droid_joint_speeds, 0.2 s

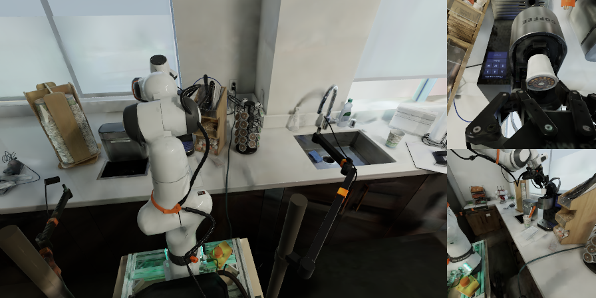R joints 15 -2 -10 -110 0 144 0, 688 57 376, 58 6 -82, -9 100 1, 50. Camera -516 -86 915, 79 -12 -59, -15 -99 0

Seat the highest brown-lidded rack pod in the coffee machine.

[0.00, 0.01, 0.00, 0.01, 0.00, -0.01, -0.01, 0.89]
